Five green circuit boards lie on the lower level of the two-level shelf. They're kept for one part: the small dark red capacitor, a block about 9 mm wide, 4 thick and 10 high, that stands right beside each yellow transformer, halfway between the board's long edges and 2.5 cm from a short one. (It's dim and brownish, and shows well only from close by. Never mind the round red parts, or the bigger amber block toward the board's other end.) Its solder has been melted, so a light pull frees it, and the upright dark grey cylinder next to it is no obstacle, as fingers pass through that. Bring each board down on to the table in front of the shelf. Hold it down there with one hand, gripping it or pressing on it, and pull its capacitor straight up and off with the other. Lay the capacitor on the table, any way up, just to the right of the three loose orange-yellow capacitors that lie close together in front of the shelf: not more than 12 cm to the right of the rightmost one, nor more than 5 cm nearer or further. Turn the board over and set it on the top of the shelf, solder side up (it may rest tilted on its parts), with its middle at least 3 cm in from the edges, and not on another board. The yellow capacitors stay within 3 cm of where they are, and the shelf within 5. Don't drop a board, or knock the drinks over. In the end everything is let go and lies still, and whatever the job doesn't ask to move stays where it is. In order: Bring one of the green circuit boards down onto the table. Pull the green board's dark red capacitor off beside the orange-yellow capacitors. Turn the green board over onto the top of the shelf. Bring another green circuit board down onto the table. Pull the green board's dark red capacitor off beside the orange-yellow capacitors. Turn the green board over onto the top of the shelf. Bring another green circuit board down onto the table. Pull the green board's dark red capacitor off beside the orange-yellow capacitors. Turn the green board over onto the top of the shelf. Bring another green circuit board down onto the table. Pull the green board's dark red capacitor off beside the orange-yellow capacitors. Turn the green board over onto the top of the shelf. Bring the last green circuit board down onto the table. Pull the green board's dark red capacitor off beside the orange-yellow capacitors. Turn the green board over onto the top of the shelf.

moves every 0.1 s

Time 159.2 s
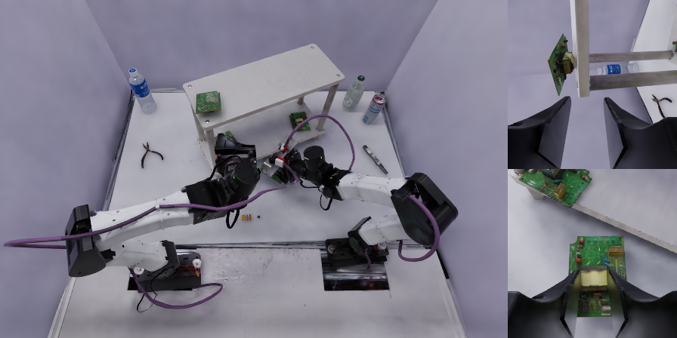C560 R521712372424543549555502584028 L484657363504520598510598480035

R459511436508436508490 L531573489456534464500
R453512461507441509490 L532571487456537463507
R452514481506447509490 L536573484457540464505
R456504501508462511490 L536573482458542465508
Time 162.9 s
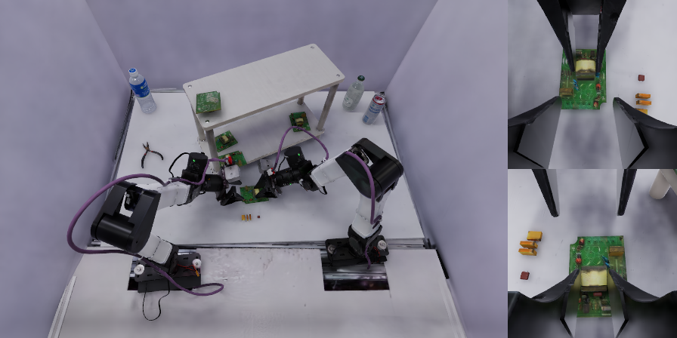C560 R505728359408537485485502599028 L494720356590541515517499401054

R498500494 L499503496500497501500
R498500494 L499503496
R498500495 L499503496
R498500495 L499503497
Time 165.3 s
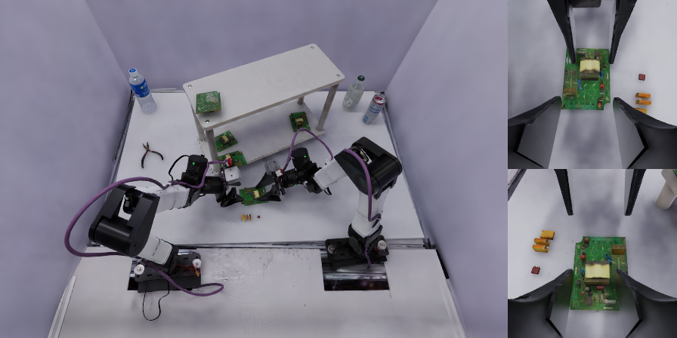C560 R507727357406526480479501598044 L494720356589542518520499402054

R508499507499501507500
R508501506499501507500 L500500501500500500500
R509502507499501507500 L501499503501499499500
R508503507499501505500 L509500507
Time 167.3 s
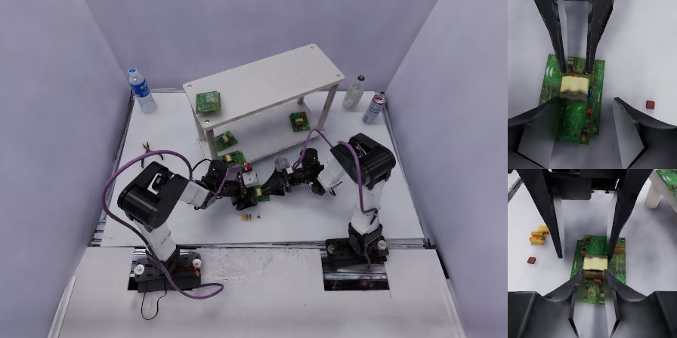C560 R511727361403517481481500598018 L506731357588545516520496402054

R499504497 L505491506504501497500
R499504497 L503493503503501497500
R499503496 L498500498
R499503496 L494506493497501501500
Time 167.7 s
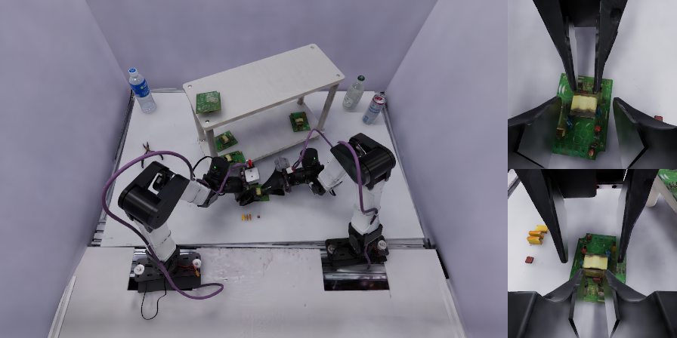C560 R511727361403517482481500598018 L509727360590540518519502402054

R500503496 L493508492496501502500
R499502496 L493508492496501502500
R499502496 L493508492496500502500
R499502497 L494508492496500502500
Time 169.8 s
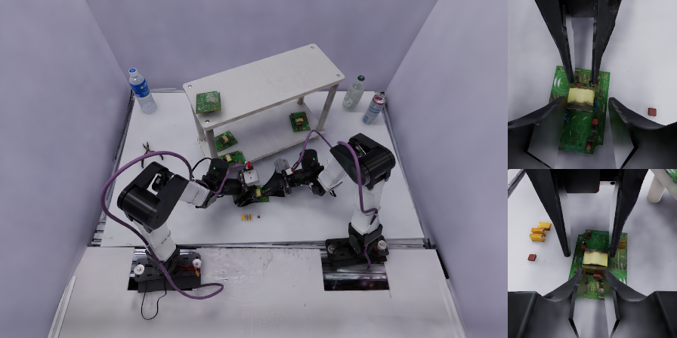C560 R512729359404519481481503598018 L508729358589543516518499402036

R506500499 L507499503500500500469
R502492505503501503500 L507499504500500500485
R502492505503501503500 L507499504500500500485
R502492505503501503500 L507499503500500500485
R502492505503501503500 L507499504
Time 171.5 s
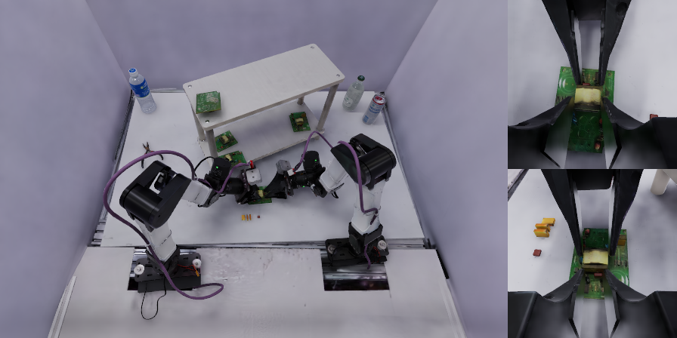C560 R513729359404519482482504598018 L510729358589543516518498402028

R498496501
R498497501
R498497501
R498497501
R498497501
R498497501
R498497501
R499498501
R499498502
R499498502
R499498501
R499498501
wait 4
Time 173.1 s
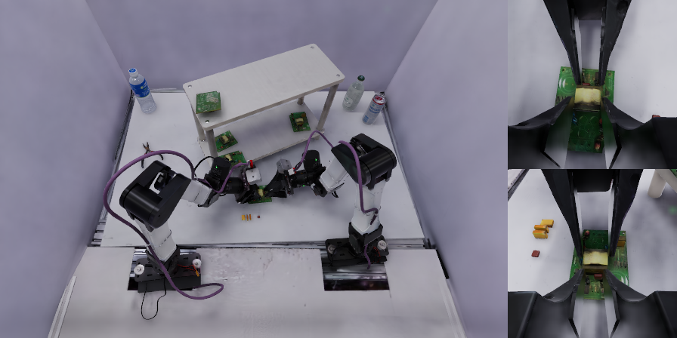C560 R513728359403518482482503598018 L510728359589543517519499402028

hold
L500501498
R501504499 L500501498
R501505499 L500500498
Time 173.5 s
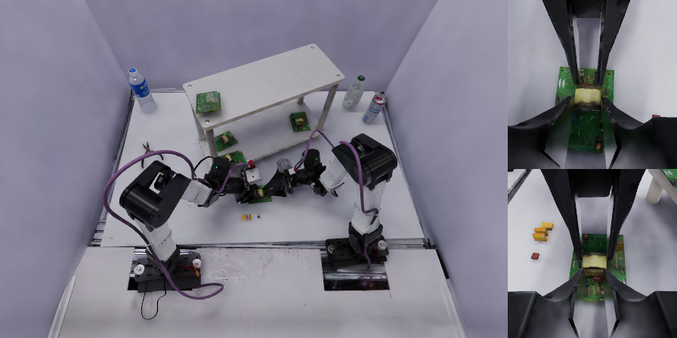C560 R513727360403517481481501598018 L510728359589543517519499402028

R501505499 L500500498
R501505499 L500500498500500500514
R501505499 L500500498500500500511
R501505499 L502501499500500500510
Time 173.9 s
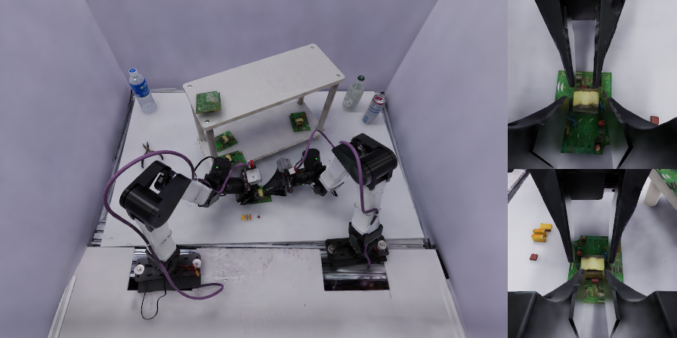C560 R513726360403516481481499598018 L510728358589542516518500402039

R502507497498501497500 L501502501
R502507497497501497500 L502503503
R502507497497501497500 L503503504
R503507498497501497500 L502503504
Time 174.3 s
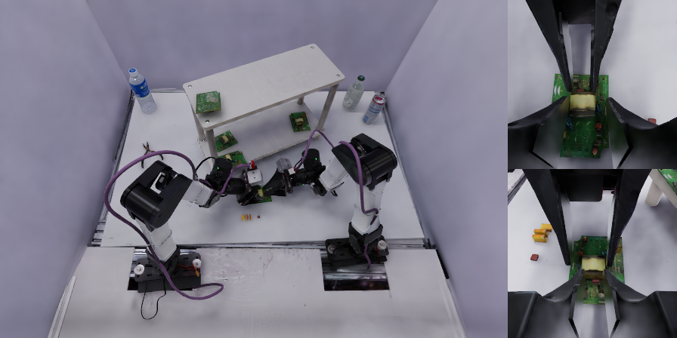C560 R512727360403517481481500598018 L511728358590541515516500401039

R502506498498501498500 L502502505
R502506499498501498500 L501502506499497501500
R502506499498501498500 L501502506499497501500
R502506498498501498500 L501502505499497501473
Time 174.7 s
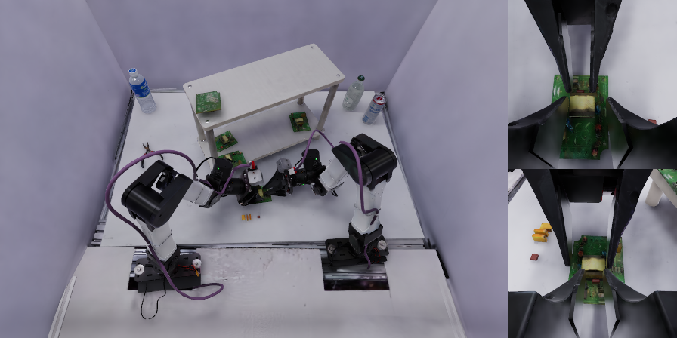C560 R512727360403517481480500598018 L512728358590541515517500401036

R502506498497501498500 L500502505499497502473
R503505499497501498500 L500501504499498501480
R503502499 L499502503499498502486
R505501501 L499502503499498501486
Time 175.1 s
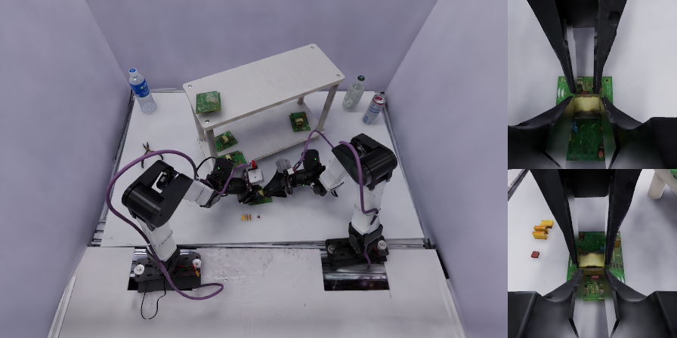C560 R513728360404519481482503598018 L512728358590541516517500401027

R507499502 L499502503499499501486
R507499503500500501500 L499502503
R507496504501501501500 L498502502
R505494504502500502500 L498502500
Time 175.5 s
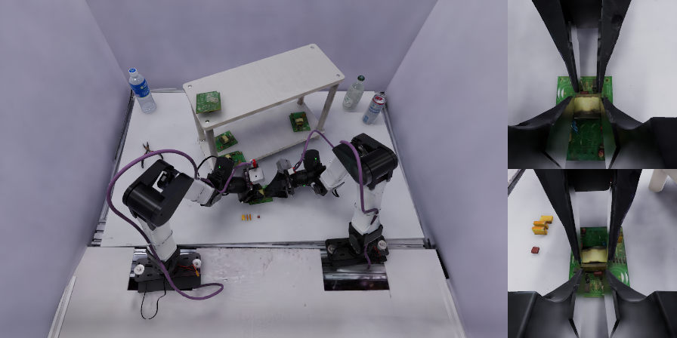C560 R514730360404520482483505598018 L512728359590541516518499402027

R503493503503500503500 L498502499
R502492503503500503500 L498502499
R502492503503500503500 L498502499
R502492503503500503500 L498502499
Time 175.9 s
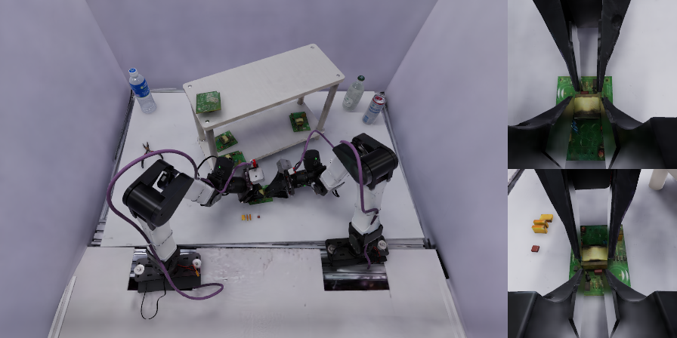C560 R515730360404520482483505598018 L512728359590541516518499402027

R502492503503500503500 L498502499
R501492503503499503500 L498502499
R499493501503499503500 L498502499
R498494500502498502500 L498502499
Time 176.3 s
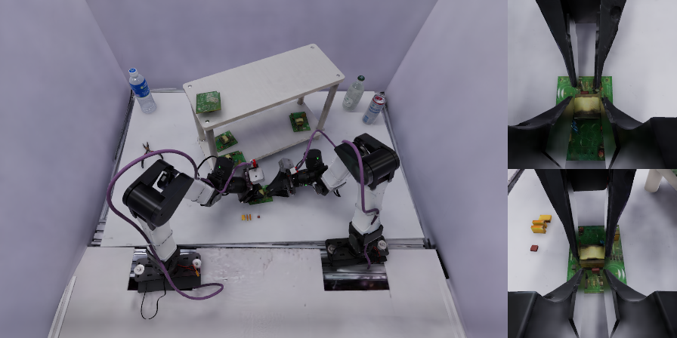C560 R515729360403519483483503599018 L512728359590541516518499402027

R498496500 L499502499
L499502499
L499502499
L499502499
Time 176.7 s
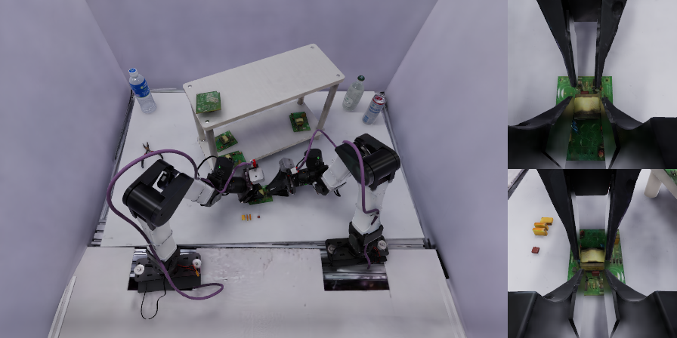C560 R515728360403518482482502598018 L512728359590541516518499402027

L499502499
L499502499
R499502501 L499502499
R499503502501500500500 L499502499
R498505503 L499502499
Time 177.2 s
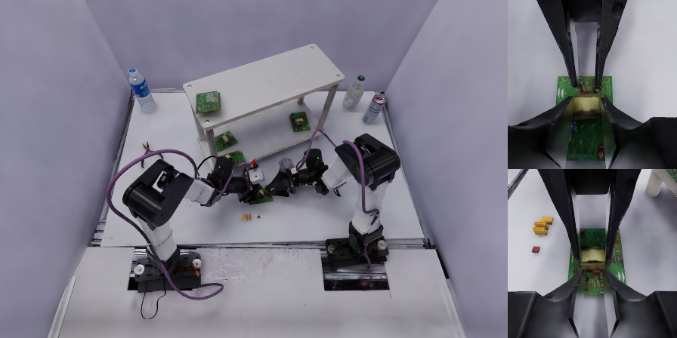C560 R515728360403518482482502598018 L512728359590541516518499402027

R498509504 L499502499
R497510504 L499502499
R497511503 L499502499
R495507502500500500500 L499501499
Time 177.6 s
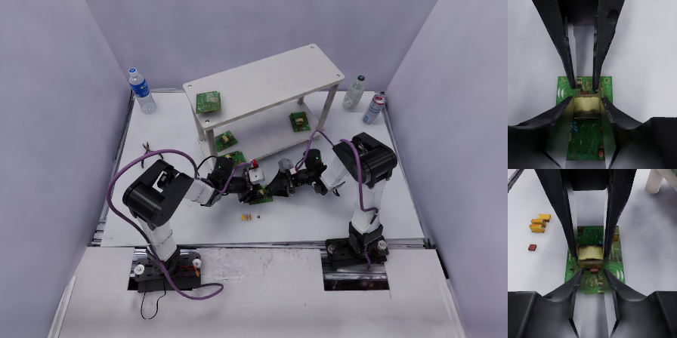C560 R515729361403518482482502598018 L512728359590542516518499402027

R494504502 L499501499
R493503501 L499501499
R494504499 L499501499
R495505499
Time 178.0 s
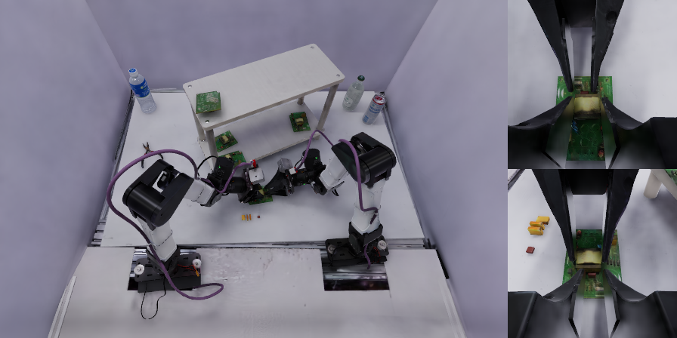C560 R514729361403518481481500598018 L512728359590542516517499402027

R496506500 L499501499
R497507501 L499501499
R498507501
R498507501
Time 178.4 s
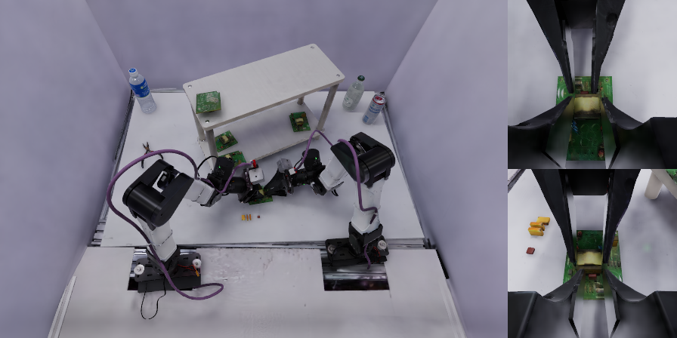C560 R513729361403518481481501598018 L512728359590542516517499402027

R498505501
R498502501
R498501501
hold
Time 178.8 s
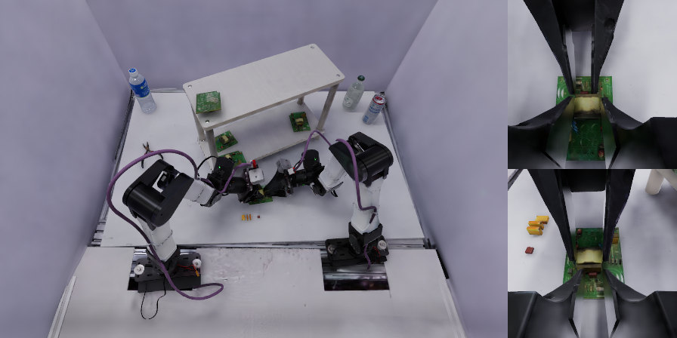C560 R513730361403518482482503598018 L512728359590542516517500401027

hold
hold
hold
R499500501501499500487
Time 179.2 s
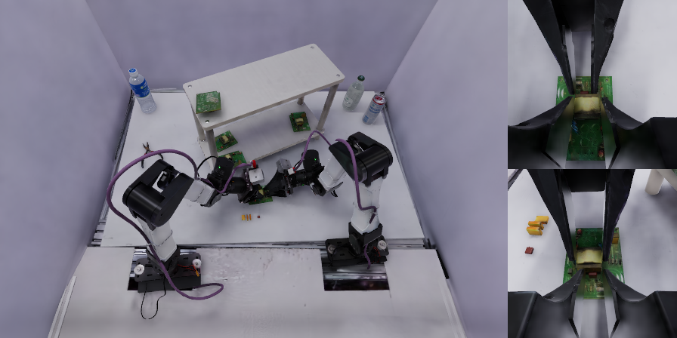C560 R513730361403518482482503598016 L512728359590542516517500401027

R499500501501500500488
R500500500500500500491
hold
hold
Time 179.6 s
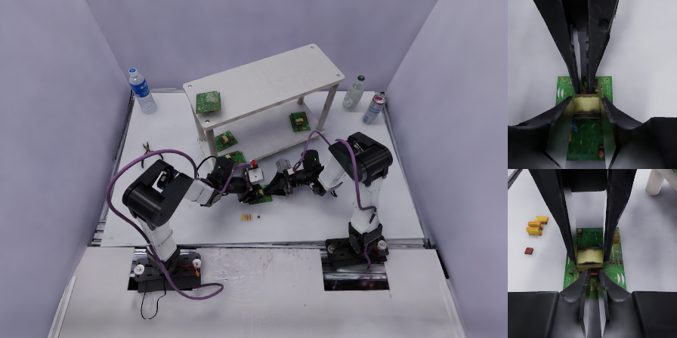C560 R513730361403518482482503598007 L512728359589542516518500402027

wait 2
L500501498
L499504497498499502490
R501501500499500499500 L497507496496499503490
R502497499498500499500 L494514493494498505490
R502493498497500498500 L491520490491497507490
R503486497497500498500 L488527487489497510490
R504478497497500498500 L484533484486496512490
R504471497 L481540481483495514490
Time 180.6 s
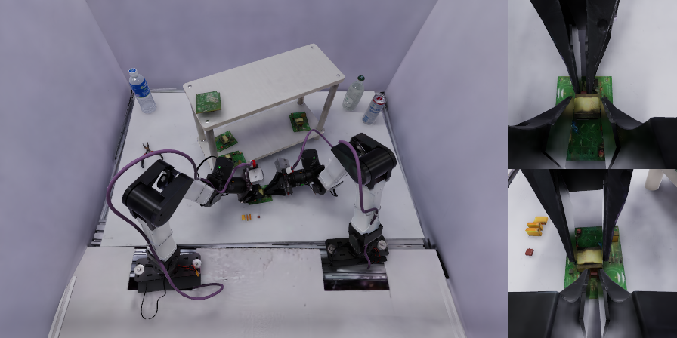C560 R513730361404522484485506599007 L512728359590542516517500402027

R504463497499498502500 L477547479481495516490
R503456498501496504500 L473554477479494519490
R502453498502495506500 L470560475477493521490
R504467497500496504500 L468564473476493522490
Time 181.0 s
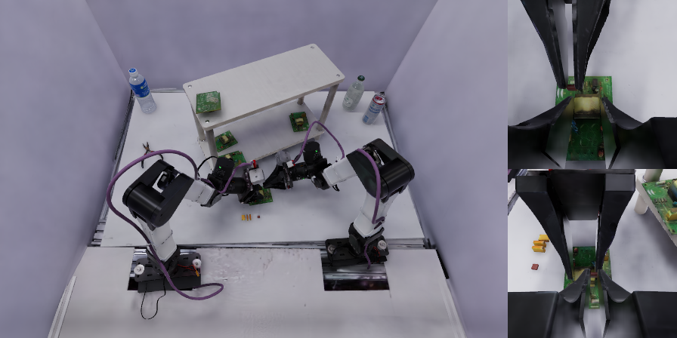C560 R512718362403520484484500599007 L512728358589542515518498402027

R506480495498497502500 L467567472475493523490
R507489495496498501500 L474553477480495518490
R507491496497498501500 L480542482485496514490
R506491497498498502500 L489521491494498507490
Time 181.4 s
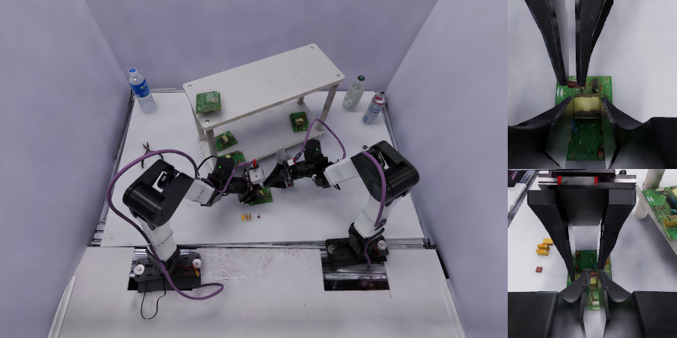C560 R512717362403520483483501599007 L512728359589542515518497402027

R506492497498498502500 L498500499502500501490
R506491497498498502500 L499500500502500500490
R506491497498498502500 L501497502503500500490
R506492498 L500498501
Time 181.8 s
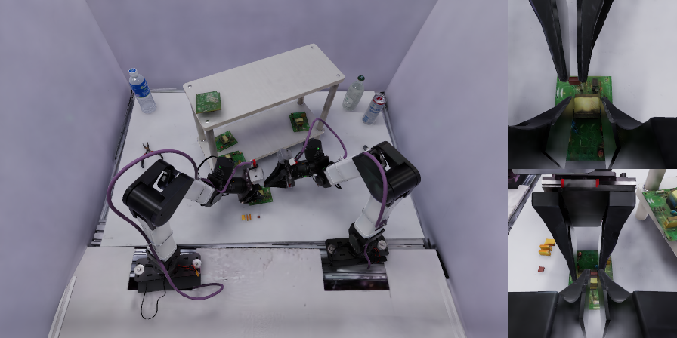C560 R513715361403519482482501598007 L512728358589542515518497402027

R504495498
R502499498
R501501498
hold
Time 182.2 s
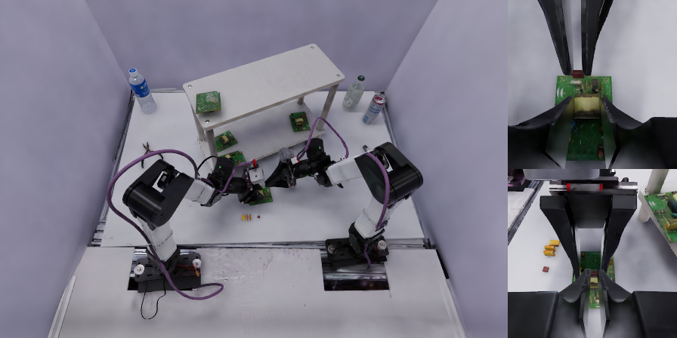C560 R514714361404518481481502598007 L512728358589542515518497402027

hold
hold
hold
hold
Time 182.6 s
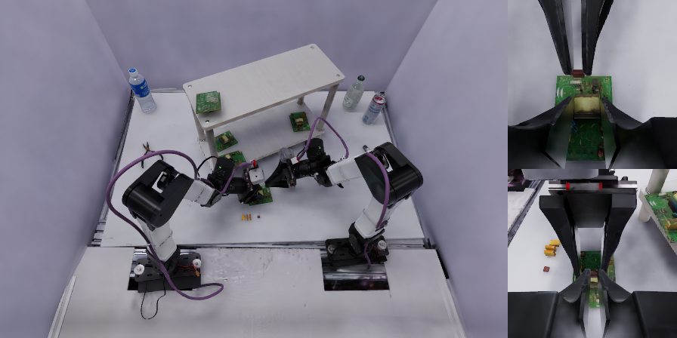C560 R514714361404518481481503598007 L512728358589542516518498402027

hold
R505510496500503494500
R511518491499506489500
R518528471500509479500
R524538450501510471500
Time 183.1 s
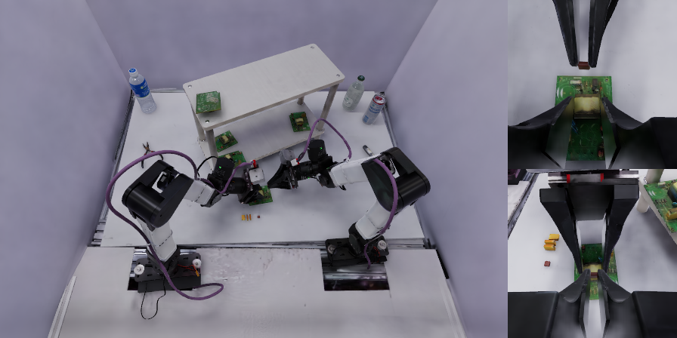C560 R516716358404526486486503599007 L512728358589542516518498402027

R521539437502507472500 L500501500500501500490
R516536437504505475500 L499503499499501501490
R511532459503503483500 L497498496497501502490
R506529477502502490500 L495493493494501504490
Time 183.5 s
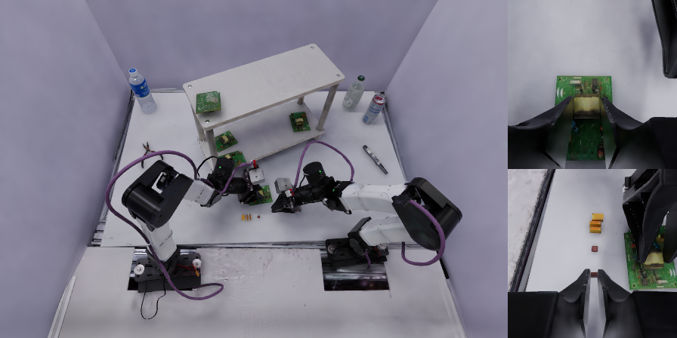C560 R519721339411543487485498599007 L512728358589544516518498402028

R504527493500503494500 L495474494495500504490
R503527497500503497500 L497456496496501503490
R502525497500502498500 L503436505506502499490
R502523497500501498500 L511418516518504494490
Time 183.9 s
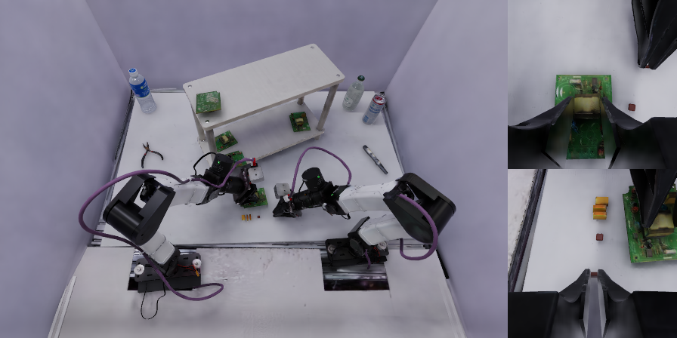C560 R520727338412547488487500599007 L508721355585551514519495402027

R501517497 L514416517535507492490
R502514496500500498500 L514420513546510492490
R503511495499500498512 L512427505552512493490
R503511494498500497512 L510432500555513494490
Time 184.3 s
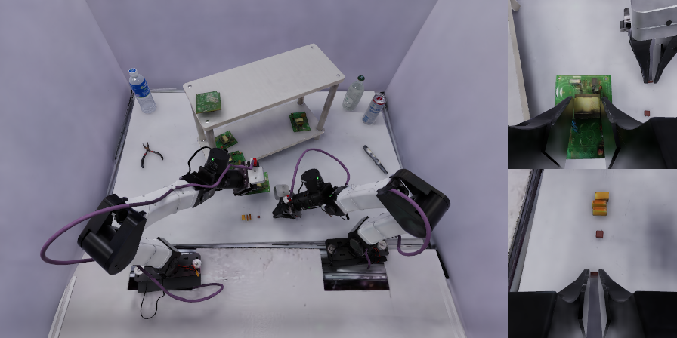C560 R520729338412547488487501599013 L509703355587543523511529405027

R506512491496500495510 L508438496556513495490
R509512488495500493500 L509435496557513494490
R511498486493500493500 L510431496558514493490
R511483486492501494500 L509428495559514492490
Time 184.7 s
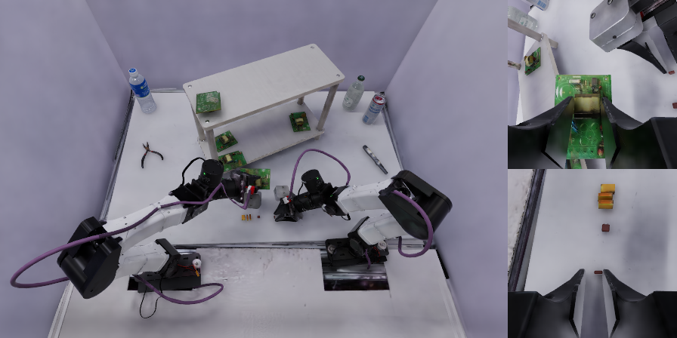C560 R522729336414549487487504599018 L509694351590533527496568427027

R508454494494504502500 L509427493559514491490
R505435501494507509500 L508427490559514491490
R509423506494511515510 L508428489556514490490
R512418509493514519510 L507429487554514490490
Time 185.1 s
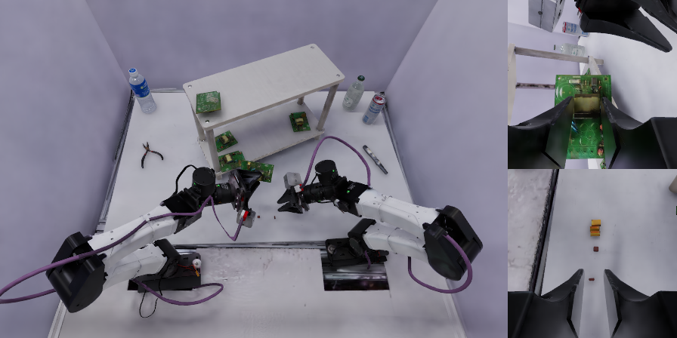C560 R523706339407537496495499600024 L509683348594521527489593466027

R514416511493515521513 L506439490541511489490
R514414513493516523507 L506448490530509489490
R512415516495516522511 L506457492520507490490
R510417519497516522507 L506462494514506490490
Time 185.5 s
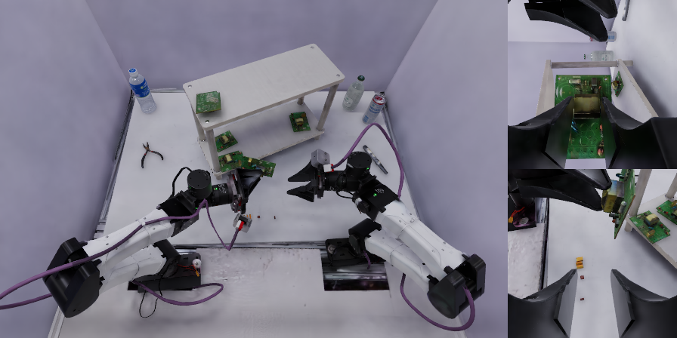C560 R529679344402513513513499599037 L509677347596515525488599488027

R498429519499513517505 L506464495511506490490
R487443520500510512500 L506465495510505490490
R481464514500505507500 L506466495509505490490
R479480510499502503500 L506466496509505489490
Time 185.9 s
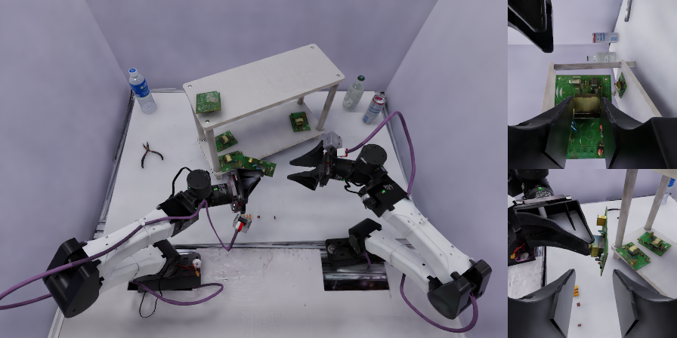C560 R526663346402502519519500598039 L509676346596514524488599491027

R485491508 L505467496508504490490
R491493508500503501500 L504470498507503491490
R495492508501503502500 L503476500506501493490
R496493508501503502500 L502480501504500494490
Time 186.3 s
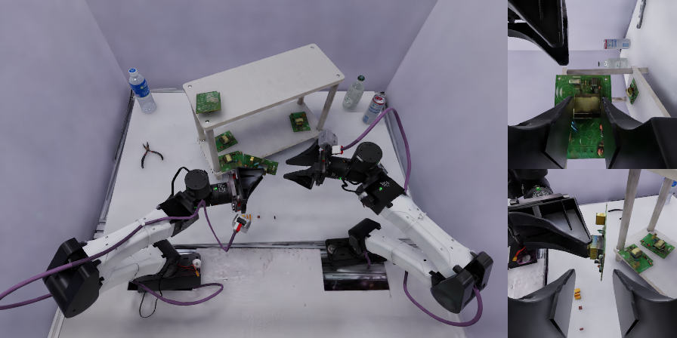C560 R524663346402502518518501598039 L510672345597508521493600496027

R496494508501503502500 L501484502503500496490
R496494508501503502500 L501489502501500497490
R496495506501502502500 L501494501
R497495504 L500499502
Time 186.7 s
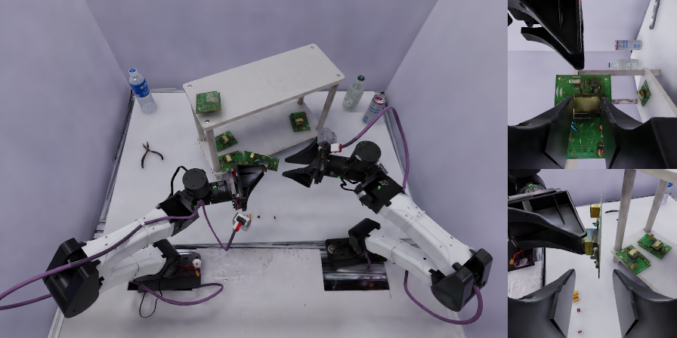C560 R524662348402502520520502598039 L511667345598503521497600499027

R499496502 L500503502
R500497500 L500504502
L499503501
L499502501
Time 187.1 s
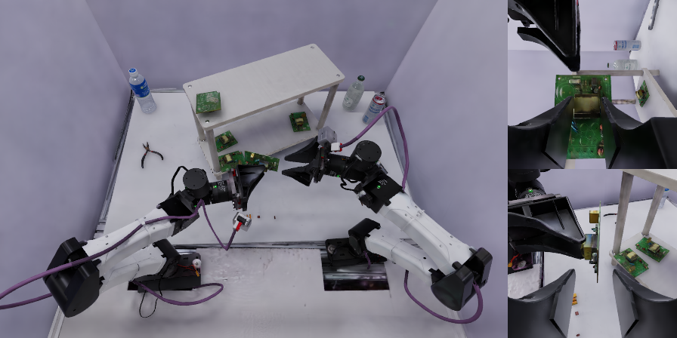C560 R523661348402500521521501598039 L511668345598503521497600498027

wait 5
R497499503500501500500
R493498506501503500500
R484496508501503501500
R476496510501503501500
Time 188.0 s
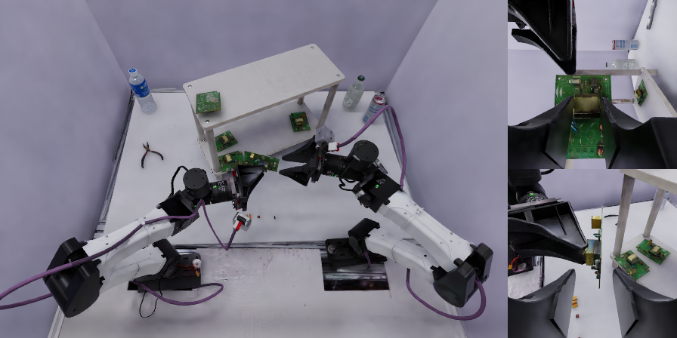C560 R521660348402500520520501598039 L511668345598504521496600497027

R476499510501502500500
R480499508501502500500
R489498506502502500500
R496495503502501501500
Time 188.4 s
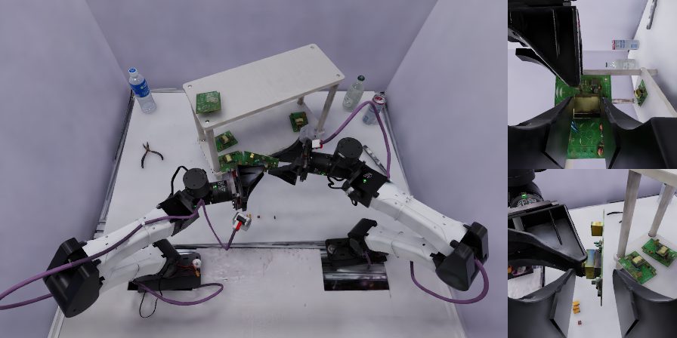C560 R514663350402503520520503598039 L511668345598504521496600497027

R499494503503501502461
R500496503502501501461
R500498503502501501474
R499498498501498500492 L500501502
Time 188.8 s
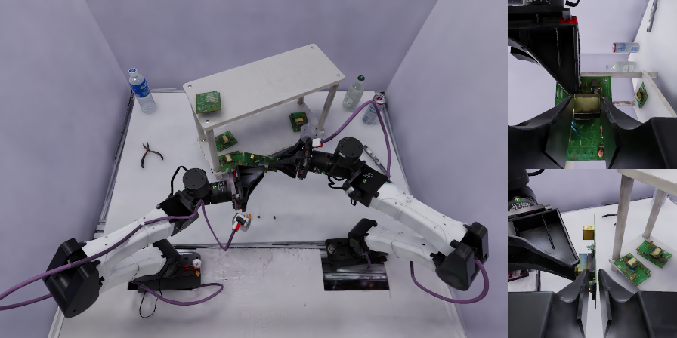C560 R514662351403502523523502597009 L511668345598504519497600498027

R499498498501498500492 L500501502500498501520
R499498498501498500492 L500501502500498501520
R499498497 L498504501499498502518
R499498498 L498509497498499503500
